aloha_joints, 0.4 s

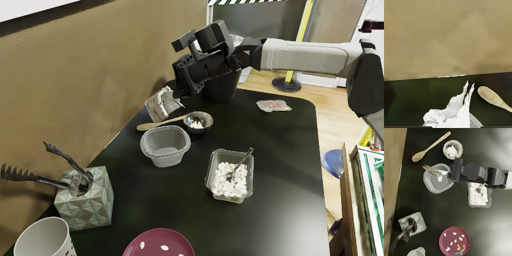R joints -1 136 132 -25 0 0, 650 -13 282, 87 -2 -49, -2 -100 0, 7. Camera 362 541 641, 31 -73 -61, -92 -39 0
[-0.020, 2.372, 2.299, -0.437, -0.003, -0.003, 0.09]

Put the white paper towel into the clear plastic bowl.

[-0.014, 2.516, 2.311, -0.466, -0.002, -0.005, 0.00]
